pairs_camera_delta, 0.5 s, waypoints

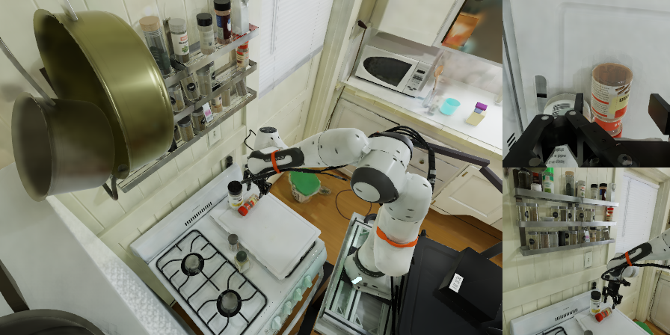R 15 119 1236, -15 78 61, 78 47 -41, 65. Camera 1165, 0 -63 -77

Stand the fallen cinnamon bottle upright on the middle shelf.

position x=-9 y=+35 z=+28 rotation rx=+0.5 ry=-0.4 rz=+0.1 grip=-1
